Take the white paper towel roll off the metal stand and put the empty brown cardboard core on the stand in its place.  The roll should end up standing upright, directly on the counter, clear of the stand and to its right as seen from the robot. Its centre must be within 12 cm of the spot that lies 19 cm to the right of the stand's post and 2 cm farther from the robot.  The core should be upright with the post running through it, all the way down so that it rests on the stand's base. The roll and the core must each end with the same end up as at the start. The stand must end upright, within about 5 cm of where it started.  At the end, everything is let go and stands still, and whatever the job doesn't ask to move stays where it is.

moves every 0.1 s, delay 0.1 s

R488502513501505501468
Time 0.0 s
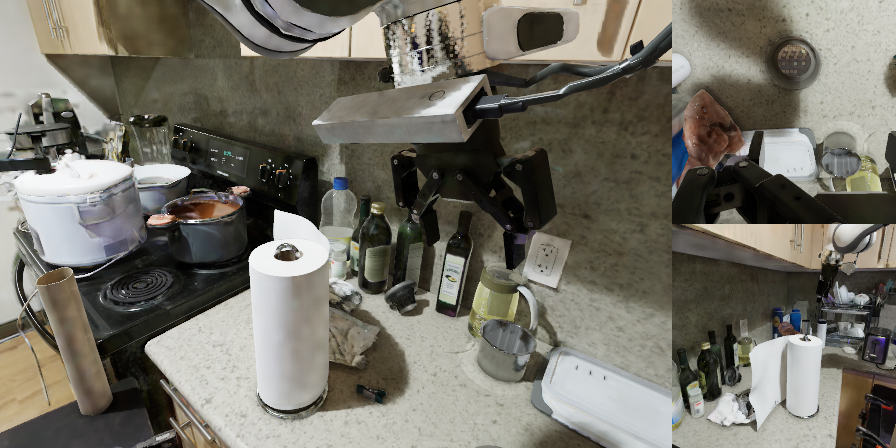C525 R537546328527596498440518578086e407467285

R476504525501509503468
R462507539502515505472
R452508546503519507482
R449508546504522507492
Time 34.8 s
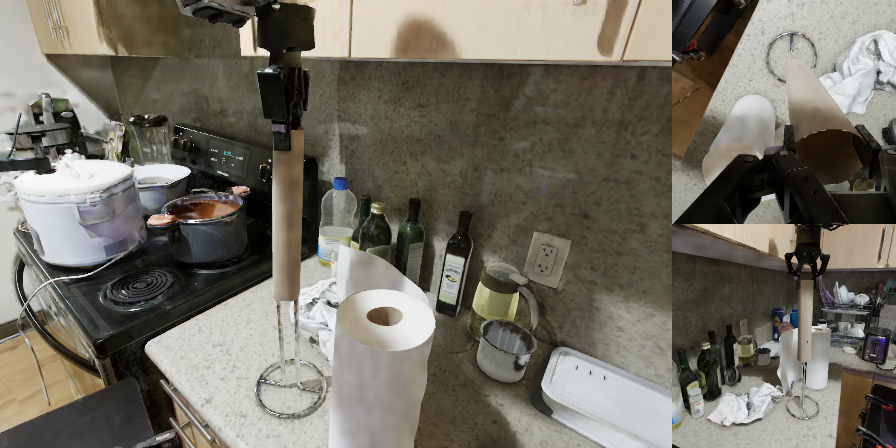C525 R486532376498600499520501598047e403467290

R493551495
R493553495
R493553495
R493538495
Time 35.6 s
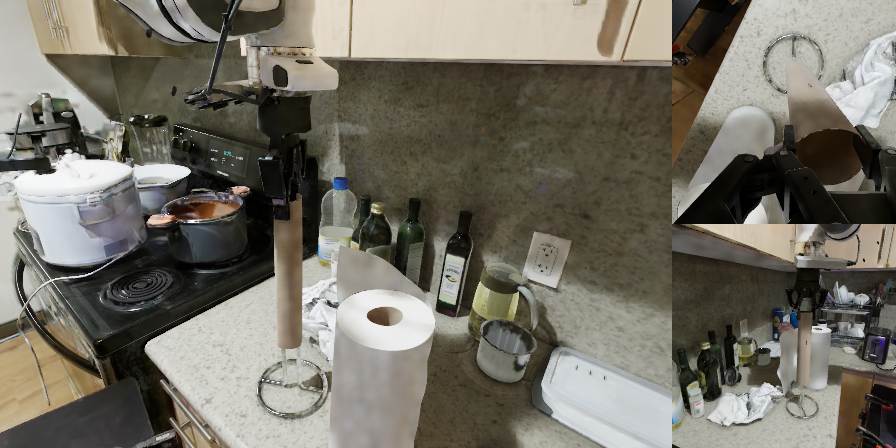C525 R485557375499600500520500598047e403467290

R495536498
R496535499
R496535499
R496528499
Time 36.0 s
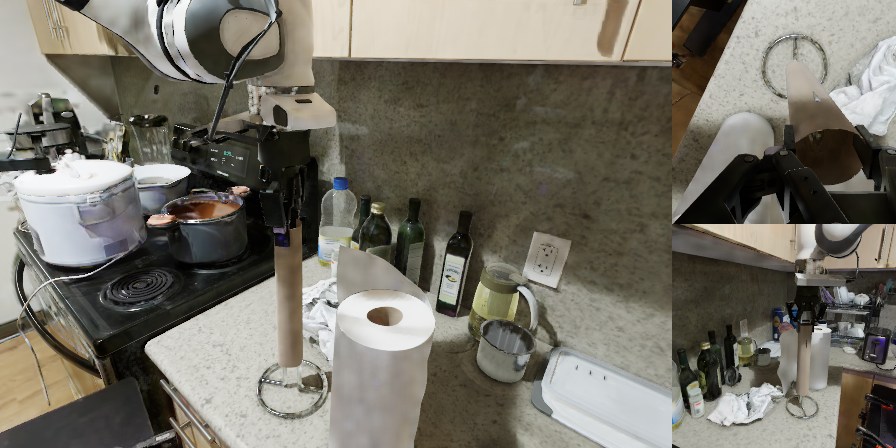C525 R485567375499600500520500598047e404467291

R496524499
R496521499
R496519499
R496517499
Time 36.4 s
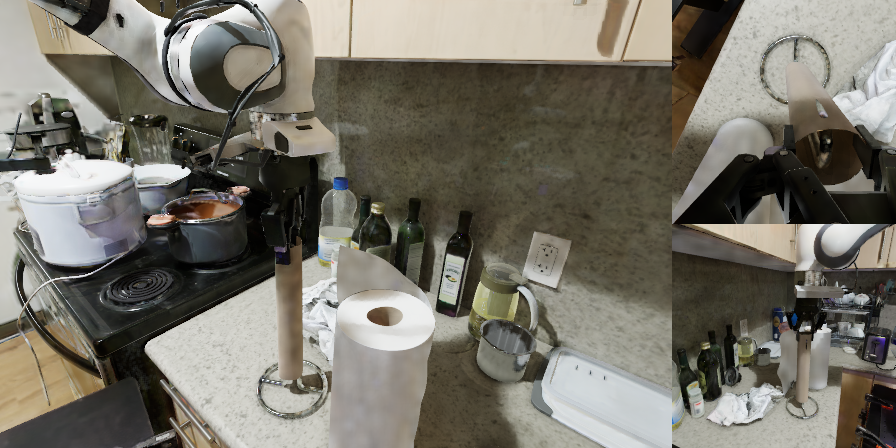C525 R485573375499600500519500598047e406467293

R496513499
R496512499
R496511499
R496512499
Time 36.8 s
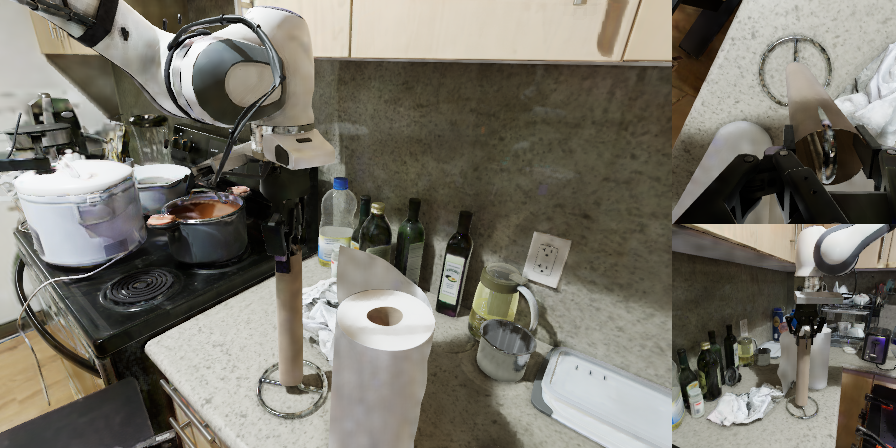C525 R484577376499600500519500598047e408467294

R496512498
R497510498
R497507498
R497504499
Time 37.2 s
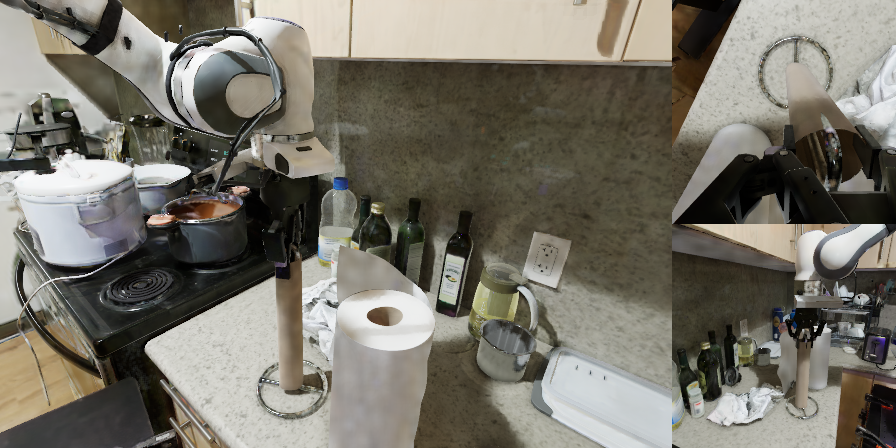C525 R484579376499600500519500598047e408467294

R497503498
R497502498
R497502498
R497501498
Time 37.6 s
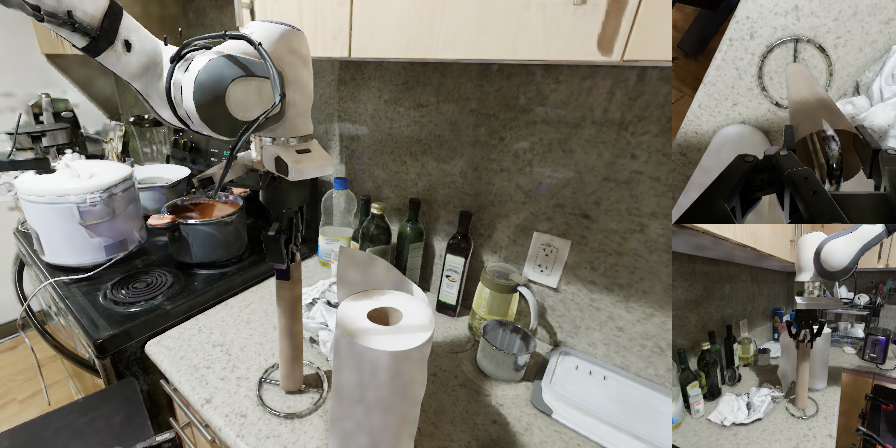C525 R484579376499600500519500598047e408467294

R497501498
R498501498
R498501498
R499501498
